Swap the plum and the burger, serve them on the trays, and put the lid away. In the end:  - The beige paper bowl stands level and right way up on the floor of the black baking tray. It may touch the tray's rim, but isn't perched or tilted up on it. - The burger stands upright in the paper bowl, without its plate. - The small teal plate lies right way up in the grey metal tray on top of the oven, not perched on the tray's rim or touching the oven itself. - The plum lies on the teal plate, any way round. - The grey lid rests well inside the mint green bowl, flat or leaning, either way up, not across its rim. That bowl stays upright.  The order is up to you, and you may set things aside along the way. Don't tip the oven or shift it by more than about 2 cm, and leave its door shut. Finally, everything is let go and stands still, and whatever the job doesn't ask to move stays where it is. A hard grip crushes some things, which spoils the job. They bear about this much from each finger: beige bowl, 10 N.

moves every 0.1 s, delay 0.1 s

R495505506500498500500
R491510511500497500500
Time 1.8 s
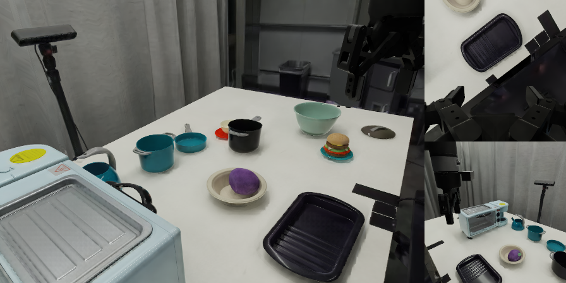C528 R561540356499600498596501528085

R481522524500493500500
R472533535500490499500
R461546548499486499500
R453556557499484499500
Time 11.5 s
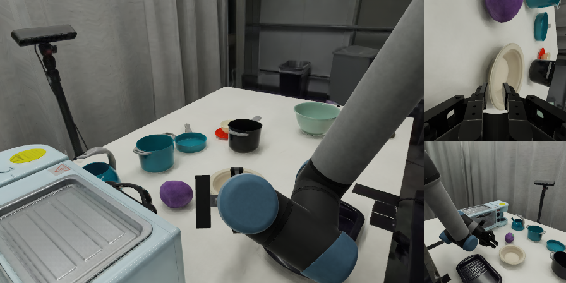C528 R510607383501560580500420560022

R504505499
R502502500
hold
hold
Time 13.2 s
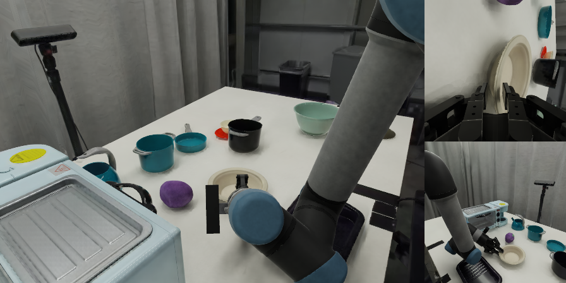C528 R513617393501557582500418557022

R499504505500500500489
R499502503500500500489
R499501502500500500489
R499500502
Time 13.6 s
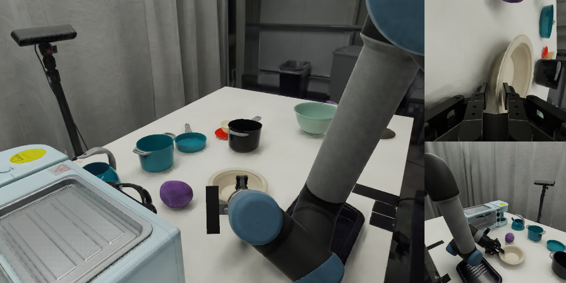C528 R513618394501557582500418557017

R499500502
hold
hold
hold
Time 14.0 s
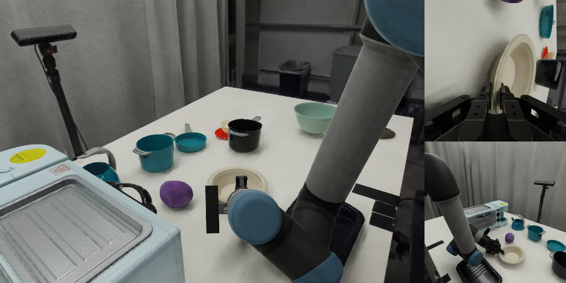C528 R513618394501557582500418557011

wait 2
R500492501
R500485502
R504476501499502500500
R507470499499504500500
R519471489497510500500
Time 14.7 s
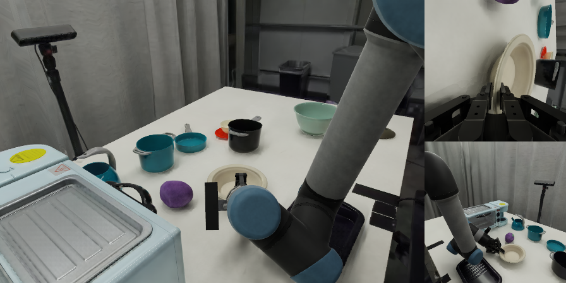C528 R513616395501558582500418558011

R529474479497515500500
R544474465495521501500
R556474454495526501500
R565476445494530502500
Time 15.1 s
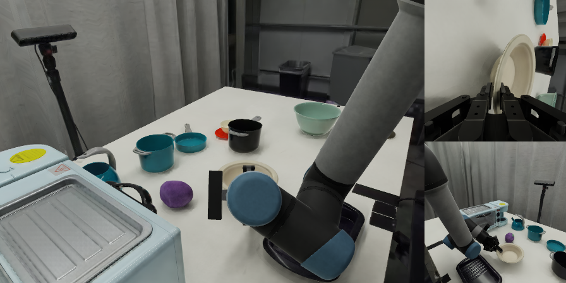C528 R519610391510560579507420560011

R571478440494533502500
R569480441495533502500
R566482444495533502500
R557486452496530502500
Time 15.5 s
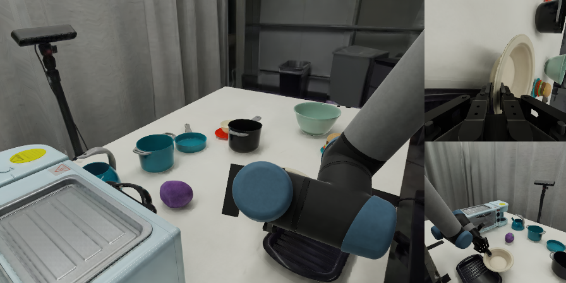C528 R534605377529565570524424560011

R548490458497527502500
R535497469498520502500
R524503478499514501500
R515504487499509501500
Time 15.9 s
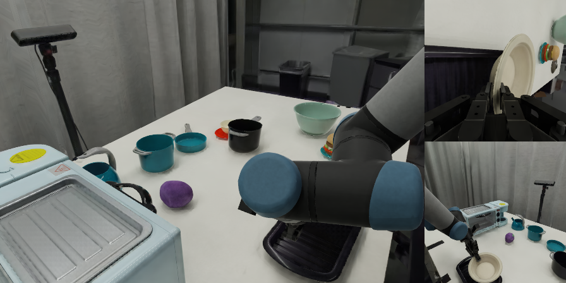C528 R546603366543568559539426555011

R509503492500505501500
R505501496
R503500497
R502499498
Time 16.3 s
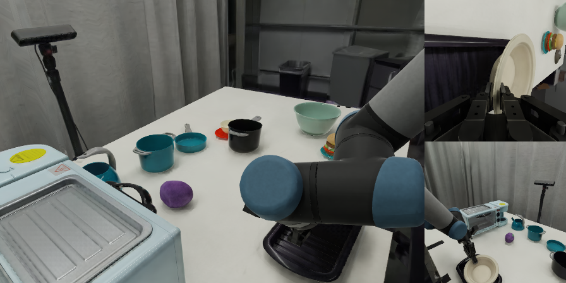C528 R548604365546568557542427554011

R501499499
hold
hold
hold
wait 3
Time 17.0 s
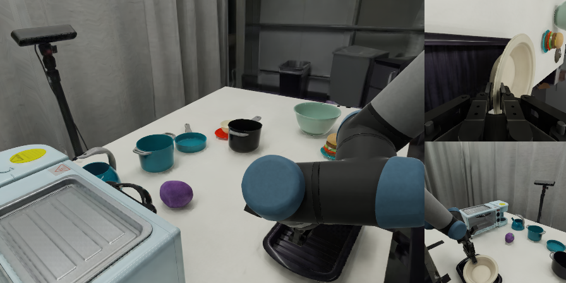C528 R549604364545568557543427553011

R500507500
R500515499
R500524499
R500531499
R500530499
R500527499
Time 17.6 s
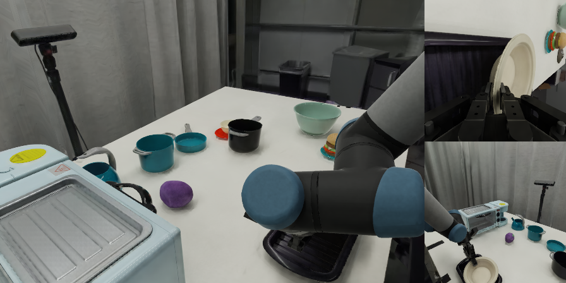C528 R548608364545568558543427553011

R500519500
R500513500
R501508500499500499509
R501506500499500499509
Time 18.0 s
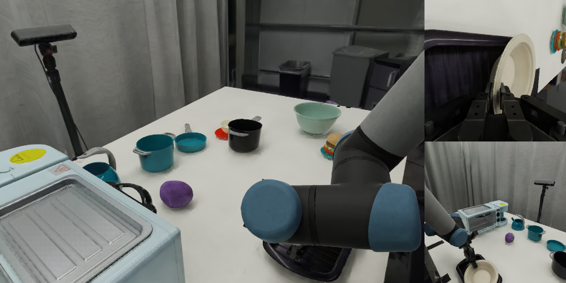C528 R548613364545568558543427553011

R501504500499500499509
R501503500500500499509
hold
hold
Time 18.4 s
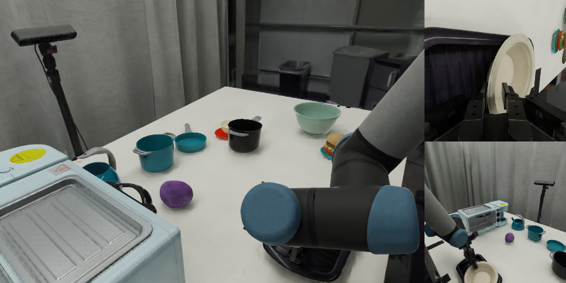C528 R549614364546568557542427554020

hold
hold
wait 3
R495492494
R490486488
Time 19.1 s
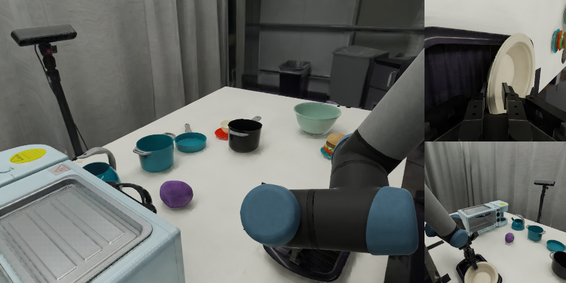C528 R549614364546568557542426553020

R486478483500500501540
R483472480500501502540
R489468494500507507540
R495465508501513512540
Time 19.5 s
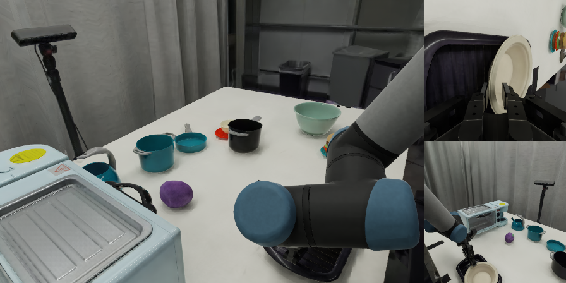C528 R546610361546568557542426553027

R510465535503522520540
R522466559506530527536
R536473579509535530525
R545479593511539531525
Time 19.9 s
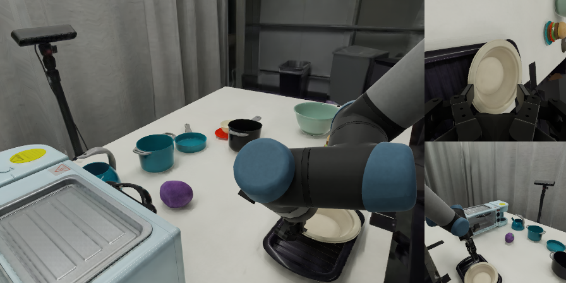C528 R547602368545573552560433543066

R553486600513540530513
R557491604514540528500
R560493606514539527500
R561494607514538527500
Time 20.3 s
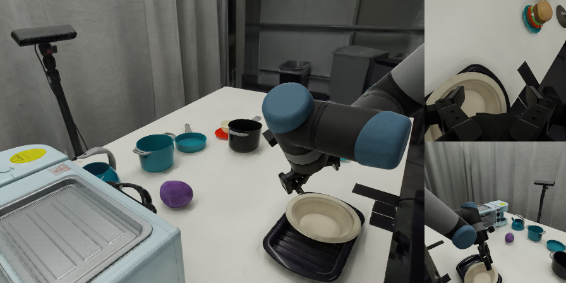C528 R560598394541579545586450509085

R562494607515537527500
R562495607515535527500
R560496603515533527500
R558497600514530526500
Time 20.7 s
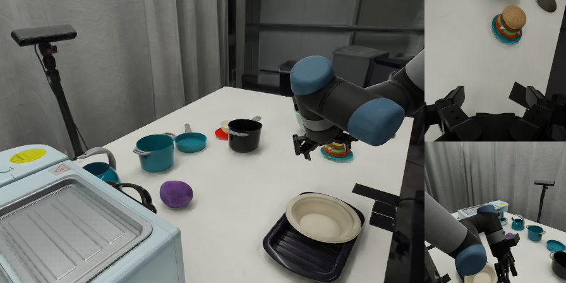C528 R575597420537583543593471476085

R551498588512525523500
R545498577510521520500
R535499559508515516500
R526499545506511512500
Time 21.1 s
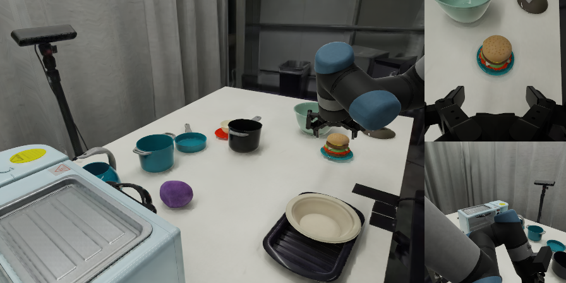C528 R585596438531584544590490457085

R517500529504507508500
R510500518503504505500
R505500510501502503500
R503500505
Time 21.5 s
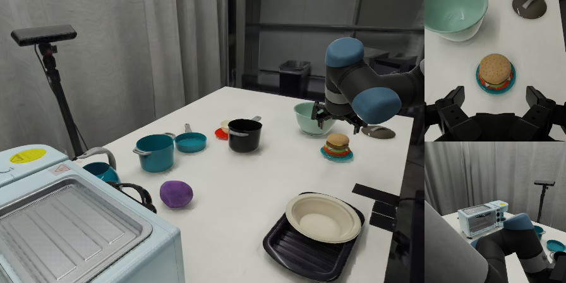C528 R591596447527585545587499450085

R501500502
hold
hold
hold
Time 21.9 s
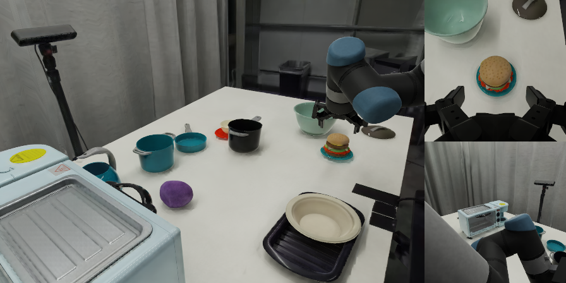C528 R591596447527585545586500450085

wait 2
R503506505
R506512510
R512526520
R516537527
R517543530
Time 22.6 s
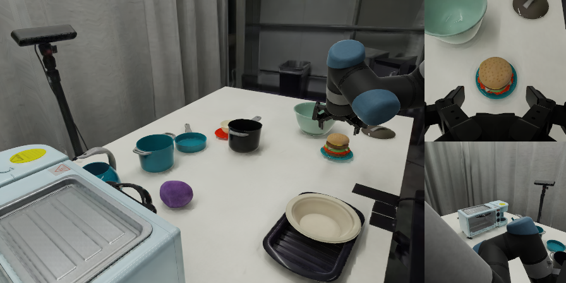C528 R592599450526585545586500450085

R517546529
R514540524
R511533519
R507522512501500500460
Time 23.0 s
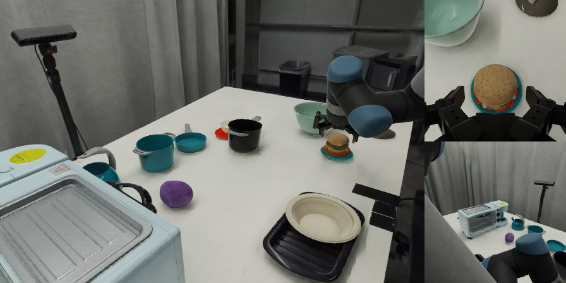C528 R597610457526585545586500450085

R504513508501500500460
R502507504501500500460
R501503502
R501502501500500500475
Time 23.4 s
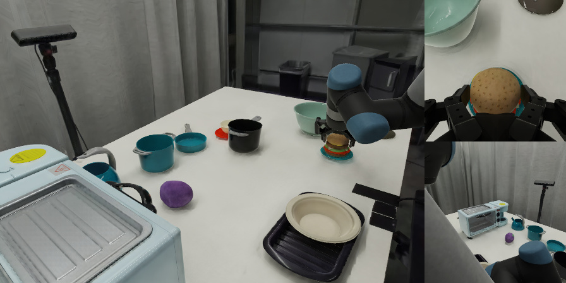C528 R598613459526585546586500450066

R501502500500500500482
R500502500500500500482
R500502500500500499482
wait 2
R500502499
R500502499
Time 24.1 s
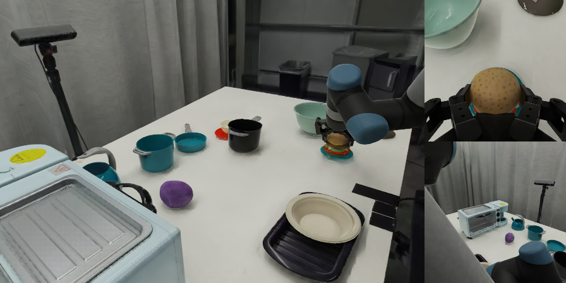C528 R598613459527585546586500450063

R500502499
R500492499
R500483498
R494476488499504500490
R488470477500507500490
R477473454500513500490
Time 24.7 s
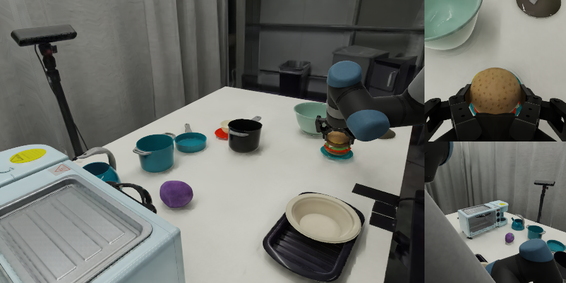C528 R597610458528585545586500448063

R468477432500519500490
R459479413500522500490
R454480400500524500490
R451479393501523500490
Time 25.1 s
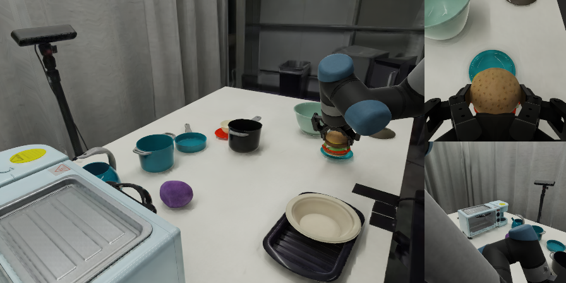C528 R590605445533585540578500438063

R449479389501523499490
R449482387501521499490
R450485385501519499490
R451487386501517499490
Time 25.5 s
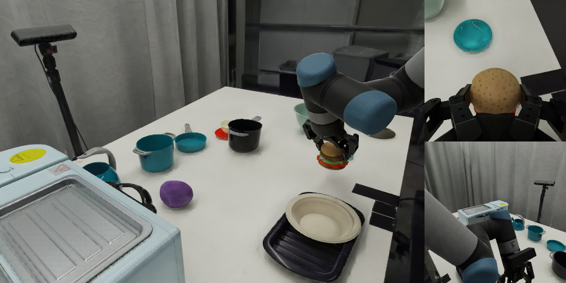C528 R577601419540585533565499424063

R452489388501514499490
R457491398501512499490
R461493408501510499490
R470504429501507500490
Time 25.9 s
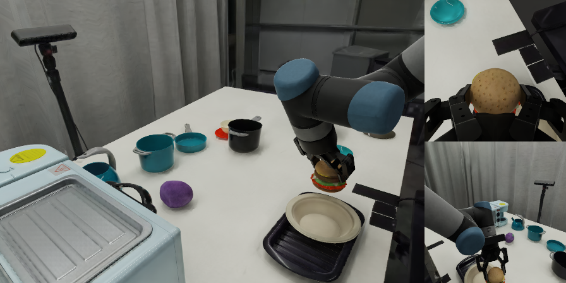C528 R565599392545585528554499416063

R477515446501505500490
R486529466501503500490
R492540479
R496540488
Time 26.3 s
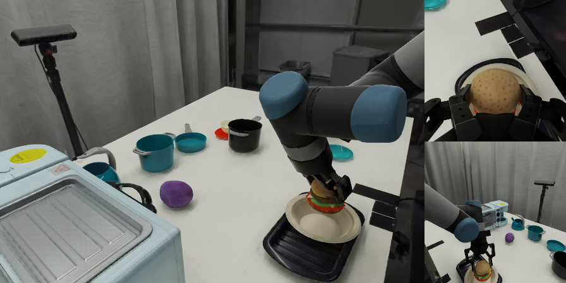C528 R559601378546585526550500413062

R498537494
R500526496500500500518
R500517498500500500518
R501509498500500500518
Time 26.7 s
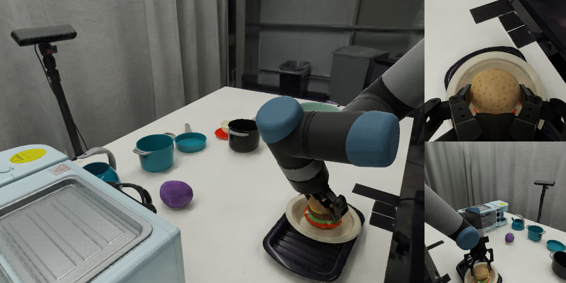C528 R558610377546585526549500413062

R501505498500500500518
R501503498500500500512
R501502499
hold
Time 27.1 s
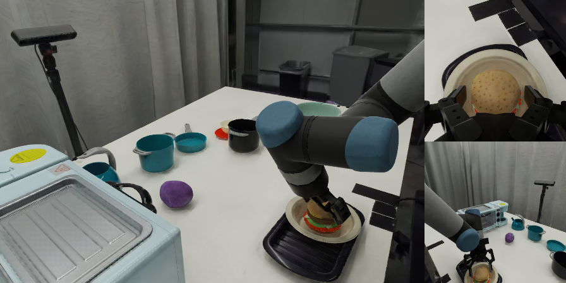C528 R558611376546585526549500413080

hold
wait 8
R496490498
R493482496
R490472496
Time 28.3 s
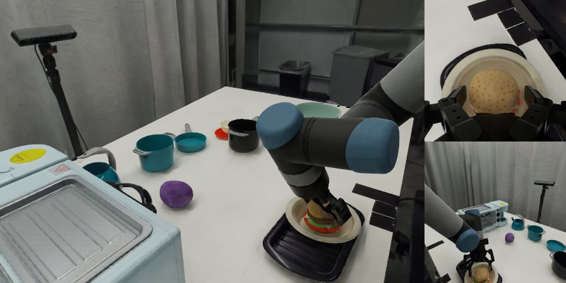C528 R558611376546585526549499413080

R488464496500501500500
R495465509498509497500
R504468523496516494500
R519474545494527489500
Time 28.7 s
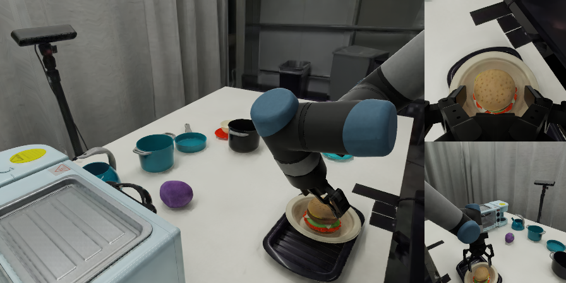C528 R556604376549584523546498411080

R533479563492535485500
R543483578490540482500
R550485587489543480500
R553486593488542479500
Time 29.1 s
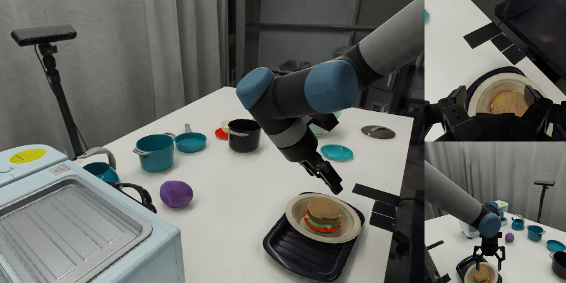C528 R563599389561579505523488403080

R554487596488541478500
R556487597488538478500
R557487598488535478500
R559487597488532478500
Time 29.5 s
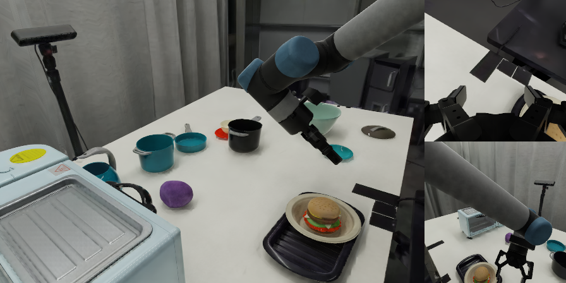C528 R575596411571566475486478404080

R560487597487530478500
R561489596487527479500
R561490596487525480500
R562492595489523481500
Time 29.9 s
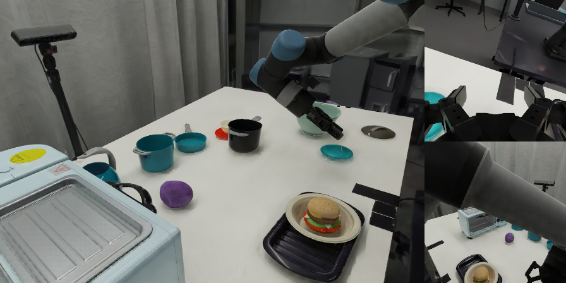C528 R589593435571549450458473413080

R564495594490521482500
R569496590493516484500
R574497586496512486500
R581499579502508489500
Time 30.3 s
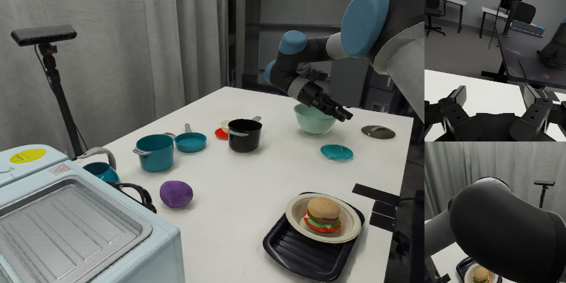C528 R604591458568533434440474425080

R586502574507506491500
R590515564514508494500
R591527557519512496500
R587543547524518499500
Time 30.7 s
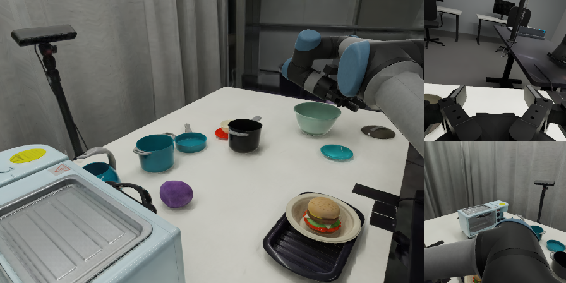C528 R626592478565532431432484428080

R582554539527524502500
R570556531527527504500
R559555526526528506500
R544544520521524506500
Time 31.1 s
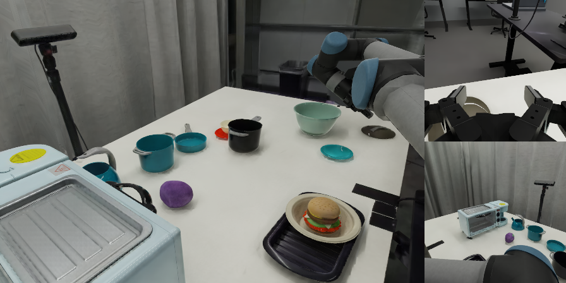C528 R643603486553546429421496438080

R533534515516520506500
R521522510510514505500
R513514506506509503500
R507508503503505502500
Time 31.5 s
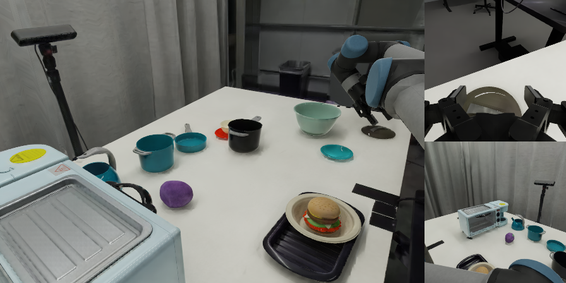C528 R651611490538559429412500452080

R504505502502502501500
R502503501
R502502500
hold
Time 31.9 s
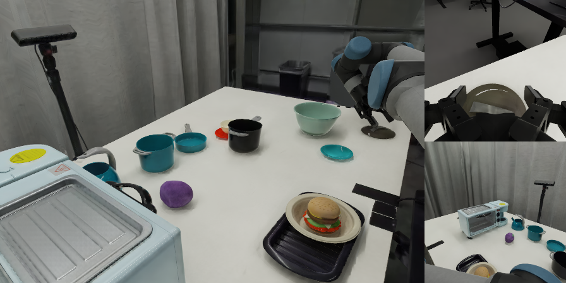C528 R653613491536561429411500455080

R501497500
R500497501
R500497501
R500497501
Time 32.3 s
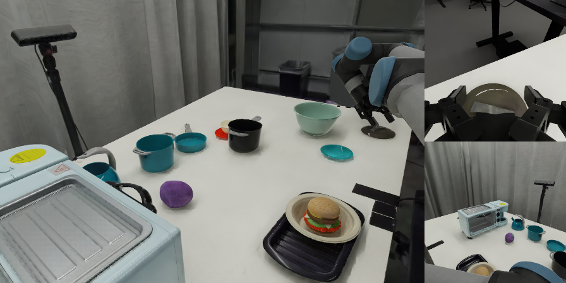C528 R653614491535561429411500455080

R500498500
hold
hold
hold
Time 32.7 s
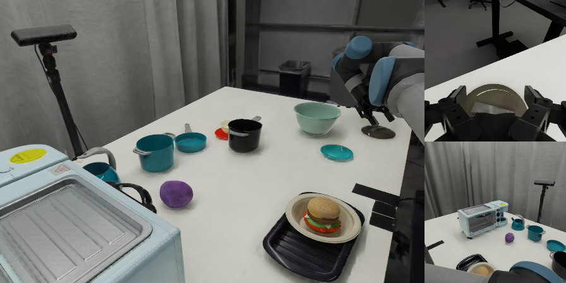C528 R653613491535561429411500455080

R500505503502504501500
R500509505505507502500
R498514508508512503500
R497520509509515504500
R497520508509515503500
R497519508508514503500
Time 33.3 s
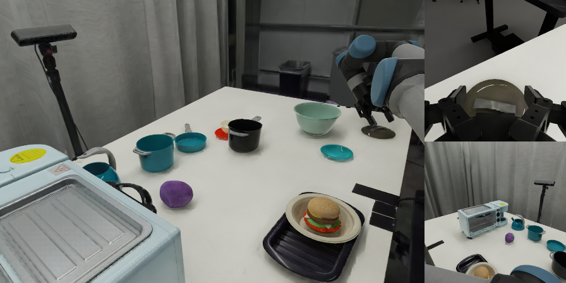C528 R653614493529566430407500462080

R497517506506512502500
R497515505505510502500
R498512503503507502500
R498510502502504501500
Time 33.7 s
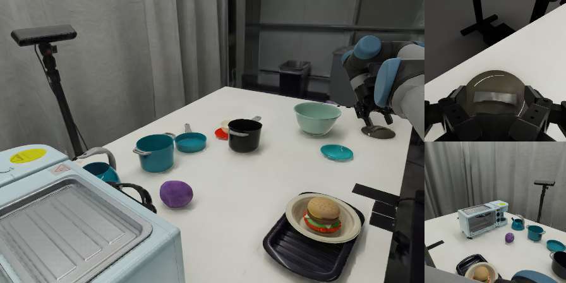C528 R652617495519571432404501473080

R499508500
R499507500
R500505499500501500470
R500503500500501500470
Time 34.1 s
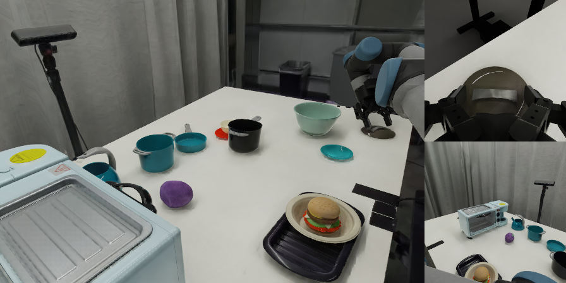C528 R652619495518572433403500474080

R500503500500500500470
hold
R500502500499500500484
R500502500499500500489
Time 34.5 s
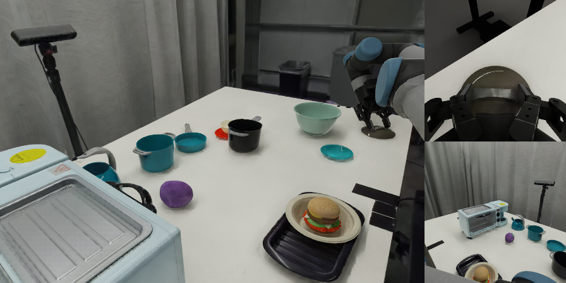C528 R652619495518572433403500475061

R500502499499500500489
R500502499499500500489
R500502499
R500502499
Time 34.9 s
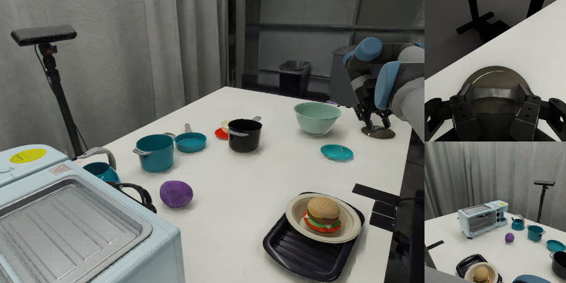C528 R652619495518572432403500475061

hold
hold
hold
hold
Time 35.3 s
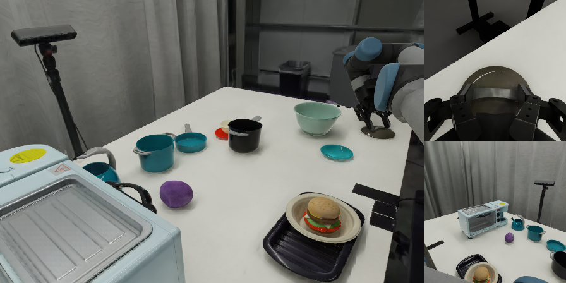C528 R652619495518571432403500475061

R501498497498495499490
R502494494495491498490
R503487491489480497490
R504481489484471496490
R499476493480462496490
R494474498477456495490
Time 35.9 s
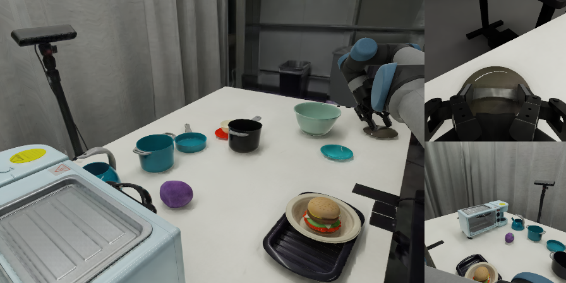C528 R652617493529566430408500462061

R482467505477455495490
R472460510478456495490
R459447514483461494490
R448438515488465494490
